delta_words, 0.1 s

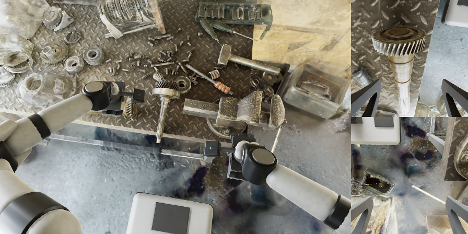R 190 801 149, -1 100 -2, 15 2 99, 89. L -210 865 363, 0 100 2, -3 2 -100, 74. Camera 1000, 0 94 34, 100 0 0

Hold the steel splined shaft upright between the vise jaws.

L left 4 down 11 away 7 tipnear 1 open 1
